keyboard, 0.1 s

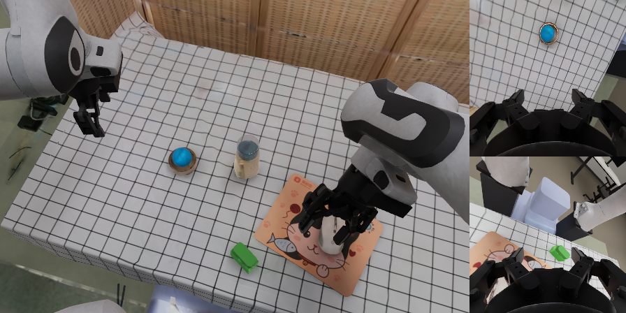R 170 692 182, -49 69 -54, -85 -52 12, 85. L -286 639 426, 1 100 -3, 5 -3 -100, 85. Camera 860, 0 89 46, 100 0 0

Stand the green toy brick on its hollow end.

R> d16 r16 s5 i6 q6
